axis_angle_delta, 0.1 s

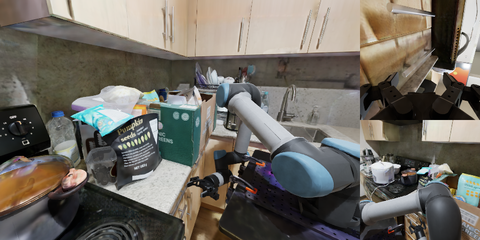R 447 68 357, 31 93 21, -95 29 8, 85. Camera 220 575 885, 50 -81 -31, -85 -53 1

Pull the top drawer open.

position: -0.1 0.7 0.4; rotation: 0.25 0.42 0.87 0.2; gripper: 8.5
